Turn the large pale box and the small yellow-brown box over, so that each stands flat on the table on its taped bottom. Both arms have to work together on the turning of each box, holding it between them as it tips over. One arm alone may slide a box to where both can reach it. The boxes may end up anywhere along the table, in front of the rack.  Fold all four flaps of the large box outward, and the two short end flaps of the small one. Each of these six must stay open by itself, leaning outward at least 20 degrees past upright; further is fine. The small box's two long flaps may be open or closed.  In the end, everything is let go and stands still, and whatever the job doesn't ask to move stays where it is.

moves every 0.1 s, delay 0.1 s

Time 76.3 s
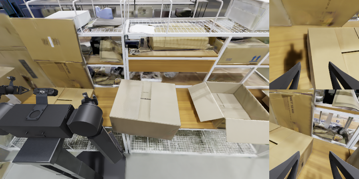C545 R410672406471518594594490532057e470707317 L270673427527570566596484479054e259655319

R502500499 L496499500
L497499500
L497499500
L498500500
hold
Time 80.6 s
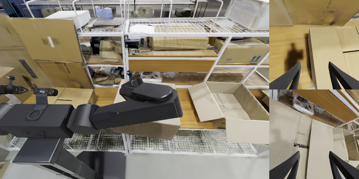C545 R510640402545556570582443493057e521574317 L269673427525571566597485479054e258654319

hold
hold
R507512504496503500500 L515499502497501496500
R515524507492506500500 L530499504495501492500
R520531510490507500500 L542496507496504492500
R523532511491508500500 L546494507496505492500
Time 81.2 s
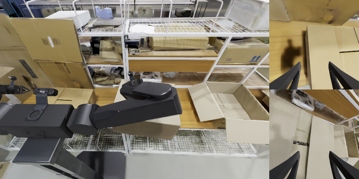C545 R513646403548562562582443493057e522575322 L275673428529574561596476482054e258654321

R523531511491508499500 L546497506495505491500
R522532510491508500500 L545498506495505491500
R523531510492508500500 L545500506496504491500e499497517
R524531510491508499500 L547503506496504490500e500499518
R524533508490508499500 L545506502494505492500
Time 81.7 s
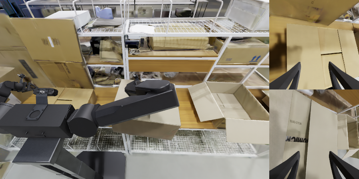C545 R522659407555569546580441493057e524581334 L294674430542574552590460484054e258655329

R524532508490508499500 L542502505495505491500
R525531509491508499500 L546505505495505489500
R524528510491508498500 L547511505495504489500e508513520
R517515507495505498500 L547512504495504490500e508512519
R509504505499502498500 L543513503495504492500
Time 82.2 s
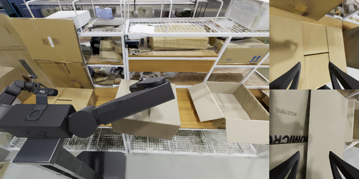C545 R531673410559575529580440493057e523585345 L310677431552574543584448487054e261659338

R504501502 L545512504496505490500
R503501501 L546515503495505489500
R503502500 L544515504495504490500
R503502500 L541515504495503490500e514516518
R502502500 L542517504495503490500e514516517
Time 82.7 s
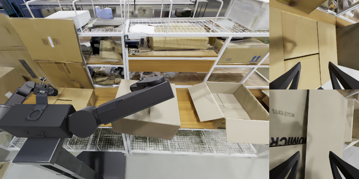C545 R531673410560575529580440492057e523585347 L327684432564568535575435489054e267667345

R501502500 L538518504495503492500
L537517505495503491500
L527512504496502493500
L521509504497501494500
L520507504497501495500
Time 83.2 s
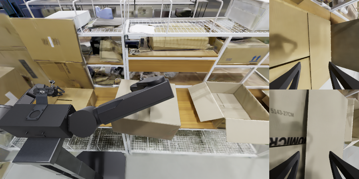C545 R532673410560575528579440492057e523586347 L338691433570565529570429491054e272673349

L523508503497502494500
L522507503498502494500
L517506503498501495500
L516505502498502496500
L515504502498502497500
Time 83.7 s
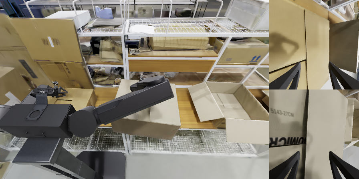C545 R532673410560575528579440492057e523586347 L344695434573563527566425494054e276676351

L516503502498501496500
L516503502498501496500
L515503502498502496500
L512502502499502497500
L509500502
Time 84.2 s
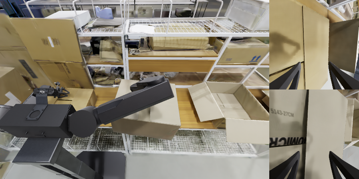C545 R532673410560575528579440492057e523586347 L347696434575562525564424495054e278678352

L509499501
L509499501
L509499501
L507500501
L504500500
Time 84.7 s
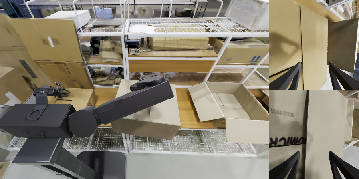C545 R532673410560575528579440492057e523586347 L348696434576560524563423495054e278678353

hold
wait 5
R505514500 L504514500
R509529499 L507529499
R510532495 L506534497
R506525494498503501500 L500533495496500501500
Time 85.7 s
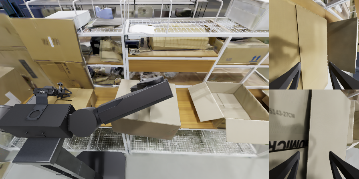C545 R533679411560574530579439493057e523589350 L352700435577558525562422492054e280680353

R503518497 L496525498
R509512496 L498512499
R516505495 L503503497
R522500496 L511500496
R524498495502502500500 L518499496
